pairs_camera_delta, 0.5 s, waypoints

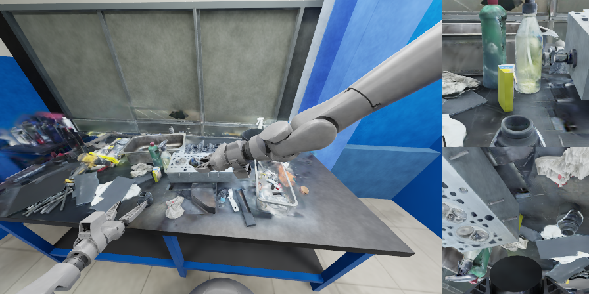R -88 75 527, -71 26 66, -40 63 -67, 40. L -434 278 605, -1 -26 96, 100 1 2, 114. Base. Camera 665, 2 -86 -50

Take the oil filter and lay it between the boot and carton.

R: position x=-6 y=+7 z=-11 rotation rx=+0.0 ry=-1.7 rz=-1.2 grip=-7 | L: position x=+0 y=+0 z=+0 rotation rx=-0.1 ry=+0.0 rz=+0.0 grip=+1 | base forward=+0 left=+0 turn_left=+0.0
